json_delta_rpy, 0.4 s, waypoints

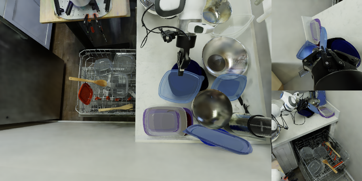R 704 551 179, 78 -6 -62, -61 13 -78, 8. Camera 859 327 752, -15 2 -99, 9 100 0

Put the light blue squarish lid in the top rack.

{"arm": {"position": {"x": 1.4, "y": 2.3, "z": 1.0}, "rotation": {"roll": 0.0, "pitch": -0.3, "yaw": 0.0}, "grip": 0.00}}
